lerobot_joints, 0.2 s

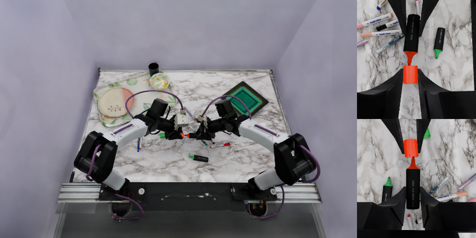R joints 28 86 49 -17 -46 -42, 247 -49 104, 2 83 -56, 100 -6 -4, 26. L joints -32 88 51 -14 44 37, 249 31 108, 1 -83 -55, -100 -5 5, 26. Camera -160 54 966, 50 -1 -87, 0 -100 1
{"right_j1.pos": 28.2, "right_j2.pos": 86.1, "right_j3.pos": 49.4, "right_j4.pos": -16.8, "right_j5.pos": -45.7, "right_j6.pos": -41.8, "right_grip.pos": 31, "left_j1.pos": -32.0, "left_j2.pos": 87.9, "left_j3.pos": 51.2, "left_j4.pos": -13.8, "left_j5.pos": 44.4, "left_j6.pos": 37.2, "left_grip.pos": 31}

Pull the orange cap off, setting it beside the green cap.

{"right_j1.pos": 28.3, "right_j2.pos": 86.1, "right_j3.pos": 49.4, "right_j4.pos": -17.0, "right_j5.pos": -45.5, "right_j6.pos": -41.8, "right_grip.pos": 0, "left_j1.pos": -30.9, "left_j2.pos": 87.2, "left_j3.pos": 50.8, "left_j4.pos": -15.4, "left_j5.pos": 44.8, "left_j6.pos": 38.5, "left_grip.pos": 0}
